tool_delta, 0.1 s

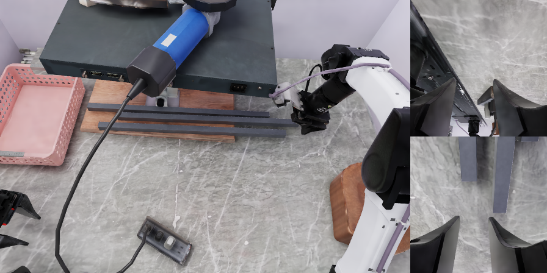R 305 634 425, -34 94 5, 3 -4 100, 34. L -330 598 130, 10 99 -3, 17 1 98, 47. Camera 700, 5 86 51, 100 -6 0

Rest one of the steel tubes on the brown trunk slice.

R502488502506500500499 L500500500500500500501
